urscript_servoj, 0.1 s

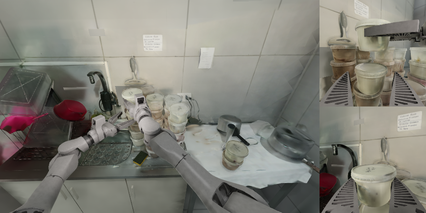R joints -49 6 -41 -86 10 -15 -21, 586 188 407, 93 38 0, 38 -93 0, 100. L joints 60 23 -5 -66 -23 -10 -52, 559 232 294, 79 -61 1, -61 -79 1, 119. Base. Camera -108 27 749, 87 0 -50, 0 -100 -1
servoj([-0.8592, 0.1000, -0.7159, -1.4929, 0.1679, -0.2618, -0.3607]) # right
rq_move(43) # right
servoj([1.0457, 0.4013, -0.0946, -1.1491, -0.3934, -0.1814, -0.9046]) # left
rq_move(2) # left
set_base([0.000, 0.000, 0.0000])

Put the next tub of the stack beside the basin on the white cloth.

rq_move(75) # right
servoj([1.0537, 0.3943, -0.0970, -1.1317, -0.3901, -0.2077, -0.9021]) # left
rq_move(0) # left
set_base([0.000, 0.000, -0.0001])
